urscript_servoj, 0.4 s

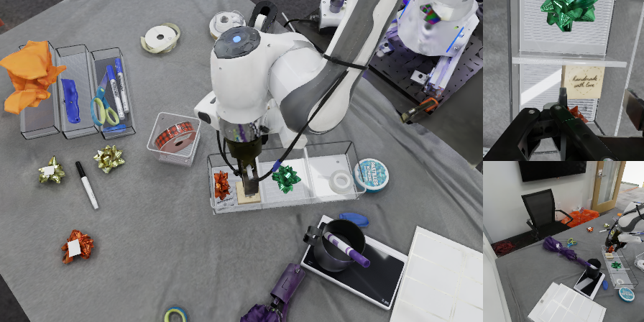R joints 1 32 -2 -115 25 151 8, 620 4 78, 8 18 -98, 52 83 20, 61. Camera 863 257 863, -30 -34 -89, -75 66 0
servoj([0.0111, 0.5656, -0.0393, -2.0097, 0.4360, 2.6335, 0.1337])
rq_move(79)

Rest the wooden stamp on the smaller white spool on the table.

servoj([0.0109, 0.6281, -0.0396, -1.9701, 0.4697, 2.6365, 0.1709])
rq_move(80)
